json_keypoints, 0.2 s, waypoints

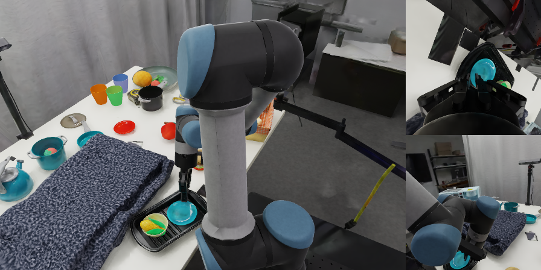R 358 -111 42, -16 39 -91, -36 83 42, 14. Camera -49 472 892, 38 -67 -64, -87 -50 0
{"arm": {"points": [378.2, -157.8, 151.0, 364.6, -125.6, 34.9, 352.3, -97.2, 49.3]}}

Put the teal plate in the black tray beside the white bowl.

{"arm": {"points": [377.5, -158.2, 150.9, 363.9, -126.4, 34.6, 351.1, -96.6, 49.8]}}
